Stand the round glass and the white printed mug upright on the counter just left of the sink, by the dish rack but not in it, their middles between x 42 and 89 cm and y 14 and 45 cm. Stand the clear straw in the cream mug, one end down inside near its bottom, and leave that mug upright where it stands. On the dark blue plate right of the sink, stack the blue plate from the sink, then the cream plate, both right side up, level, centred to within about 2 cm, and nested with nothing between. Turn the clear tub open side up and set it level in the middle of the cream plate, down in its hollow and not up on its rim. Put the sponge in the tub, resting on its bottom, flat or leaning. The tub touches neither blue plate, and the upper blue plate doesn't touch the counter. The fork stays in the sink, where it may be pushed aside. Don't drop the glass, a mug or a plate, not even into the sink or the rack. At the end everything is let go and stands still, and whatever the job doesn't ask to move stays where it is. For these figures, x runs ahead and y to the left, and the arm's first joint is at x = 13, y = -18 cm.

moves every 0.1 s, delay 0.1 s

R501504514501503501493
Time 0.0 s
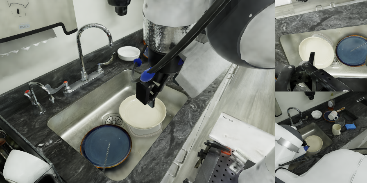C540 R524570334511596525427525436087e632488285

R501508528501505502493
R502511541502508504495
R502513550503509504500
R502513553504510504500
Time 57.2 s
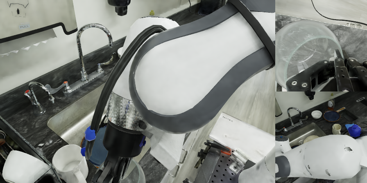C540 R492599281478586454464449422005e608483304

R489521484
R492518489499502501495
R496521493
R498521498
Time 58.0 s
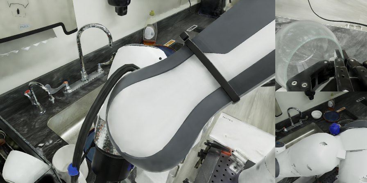C540 R489607276479585452463448423005e598484306

R502514501
R502513502
R502513502
R502513502
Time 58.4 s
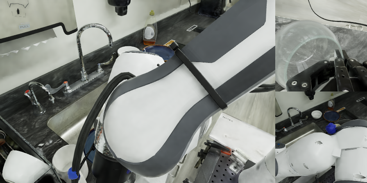C540 R489610276479585452463448423005e596484306

R502513502
R502511502
R503509502
R503508502502502502530
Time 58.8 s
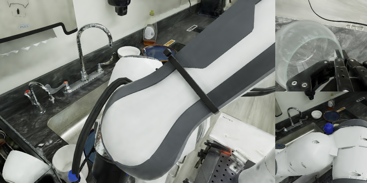C540 R489611276479585452463448423005e595484306

R503507503502502502530
R503506503502501502528
R504506503501501501518
R505507503501501501510
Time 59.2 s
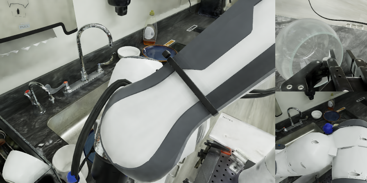C540 R488611276478585452463448423033e594484306

R506507504
R506506504
R505503503
R502500502
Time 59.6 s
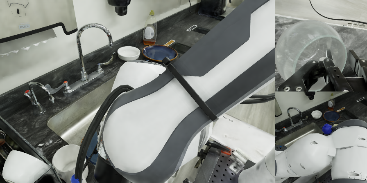C540 R489613276477585453463448423035e594485306

R501498501
R500498500
R500498500
R500498500
R500498500
R500498500
R500498500
R501498500
hold
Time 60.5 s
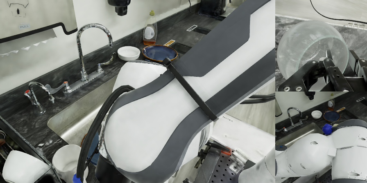C540 R489613277477585453463448423035e594484306

hold
hold
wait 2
R504490505
R506480510
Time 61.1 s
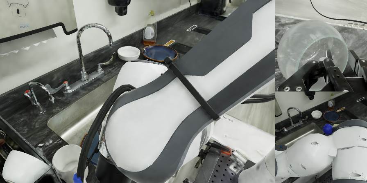C540 R489613277477586454463448423035e596484306

R509472517
R513468523501499499500
R517472532502498498500
R519477538503497497500
